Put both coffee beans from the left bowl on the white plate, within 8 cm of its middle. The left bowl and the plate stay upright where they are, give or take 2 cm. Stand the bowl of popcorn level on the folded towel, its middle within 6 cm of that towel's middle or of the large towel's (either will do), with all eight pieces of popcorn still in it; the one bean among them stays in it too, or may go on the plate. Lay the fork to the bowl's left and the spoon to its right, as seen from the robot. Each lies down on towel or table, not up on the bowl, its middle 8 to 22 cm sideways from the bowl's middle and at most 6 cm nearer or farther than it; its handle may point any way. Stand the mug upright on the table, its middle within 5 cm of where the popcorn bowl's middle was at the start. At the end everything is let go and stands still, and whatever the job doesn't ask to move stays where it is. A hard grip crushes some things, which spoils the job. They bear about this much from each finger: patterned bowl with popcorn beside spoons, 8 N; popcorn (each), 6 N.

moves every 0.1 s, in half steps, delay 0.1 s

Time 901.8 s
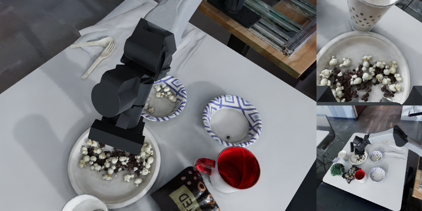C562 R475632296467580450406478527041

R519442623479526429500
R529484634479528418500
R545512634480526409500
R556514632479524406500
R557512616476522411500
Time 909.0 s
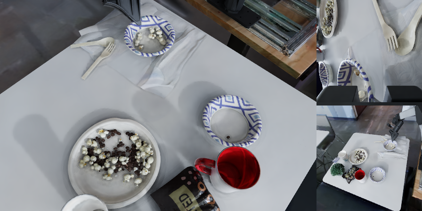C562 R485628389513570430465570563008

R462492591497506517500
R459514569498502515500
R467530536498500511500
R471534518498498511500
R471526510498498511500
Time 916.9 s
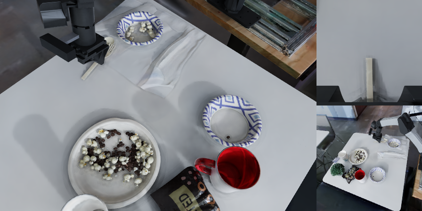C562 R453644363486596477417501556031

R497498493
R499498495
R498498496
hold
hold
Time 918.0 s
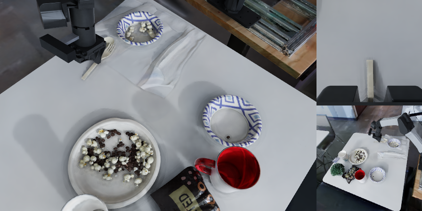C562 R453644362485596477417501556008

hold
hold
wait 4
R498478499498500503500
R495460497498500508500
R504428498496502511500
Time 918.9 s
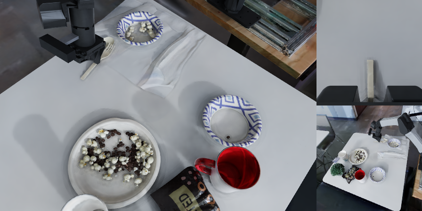C562 R452643362485596476416500555008

R512398496493502515500
R543368495493504512500
R569352497494506510500
R603376499497510505500
R623406501499512502500
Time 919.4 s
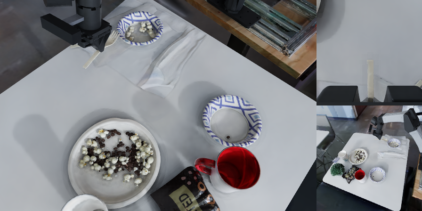C562 R460627361481595474416498554008

R641448505499514497500
R649474508500516496500
R651484509500518496500
R651484509499520497500
R643494506498522499500
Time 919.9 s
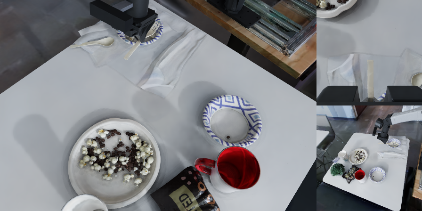C562 R491620362484596477417500556008

R639506506498522499500
R610538503498522499500
R588564501498520499500
R547576495499520497500
R521574492502516497500
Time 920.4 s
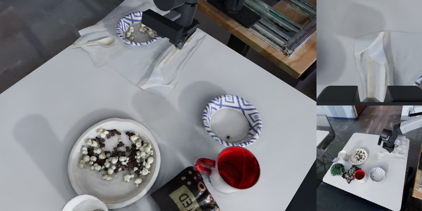C562 R516628361483596477420500560008

R495562485500514500500
R493562489504510498500
R496550495505508496500
R496540495504506498500
R500524500504506498500
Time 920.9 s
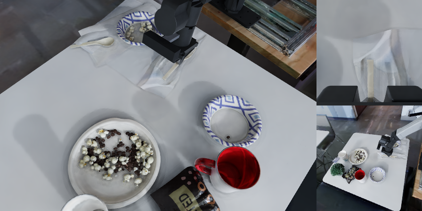C562 R515640357482596477423501563008

R504514505504506498500
R504508505
R504506505
R504506505
R504506505
R504506505
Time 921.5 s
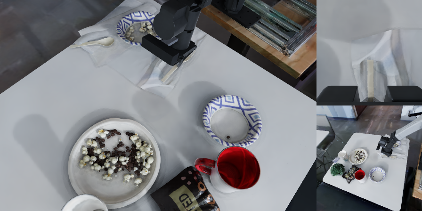C562 R515641357481596478423500564008

R502506504
R503504502
hold
hold
hold
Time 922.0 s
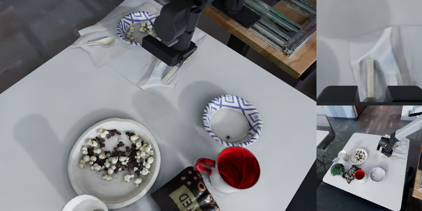C562 R515642358482596479424500566008

hold
R500500500500498500523
R500498500500498500523
R500500500500498500515
hold
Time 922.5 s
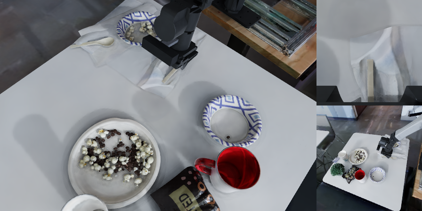C562 R515642358482596479425500566033

hold
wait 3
R492470493491500507500
R488440486483500513500
R464410490478506517500
R442388496475514518500
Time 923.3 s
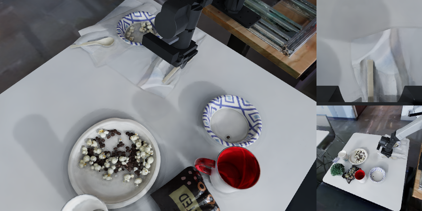C562 R515639357480595476424500565031

R398406518484530511500
R357422533489542507500
R334442547493550503500
R336468556498552496500
R339478559500554493500
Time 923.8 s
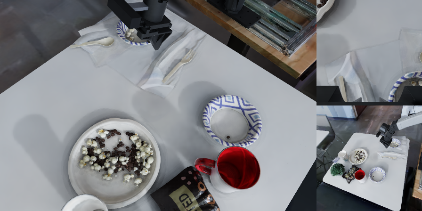C562 R493627365471593479443501582031

R336476560499556495500
R332474558499558497500
R331476560501560498500
R355494548499550502500
R378514536500542504500
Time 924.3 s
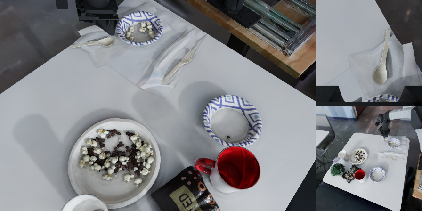C562 R462626378475597493475501597031

R431510522498528503500
R462500510498516503500
R480486507499510506500
R478480506498508508500
R481482505499508506500
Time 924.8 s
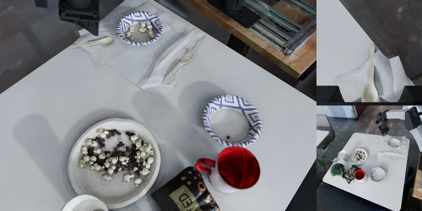C562 R452630381476597497486500599031

R481482505499508506500
R484488507499506506500
R493498508
R498502508
hold
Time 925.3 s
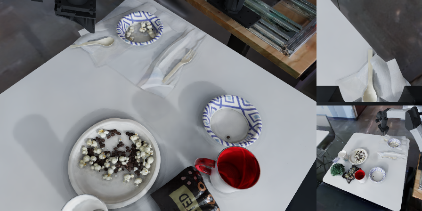C562 R450627381472596497489500599031

hold
hold
R503502499
R504502500
R504504500
R504502500
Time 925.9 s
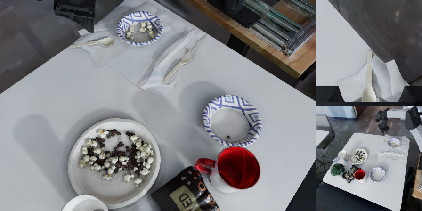C562 R449627382472596497489500599031

hold
hold
hold
R497518498
R492536498
R491552499
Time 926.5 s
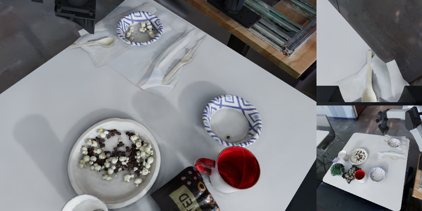C562 R449629381471596496489500599031

R493564500
R495568501501500494500
R496568502502500492500
R495558501502500492500
R495548501
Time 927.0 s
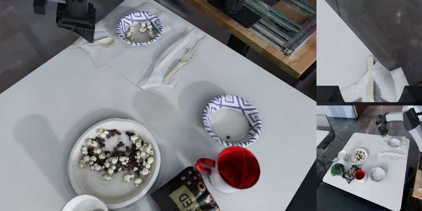C562 R447638381471596496489501599031

R495532501
R493518500
R493510500
R493510500
R493510500
R493508500
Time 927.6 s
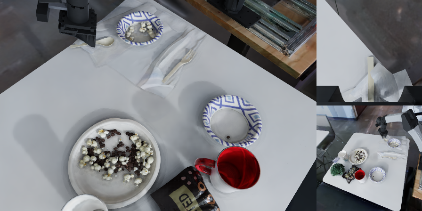C562 R447642381473596497489500599031

R493502500
R492494498
R492494498
R495496497
hold
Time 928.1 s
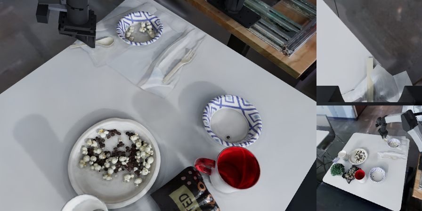C562 R446643381473596497490500599031

hold
hold
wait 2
R500500500500500500476
R500498500500500500476
R500498500500500500490
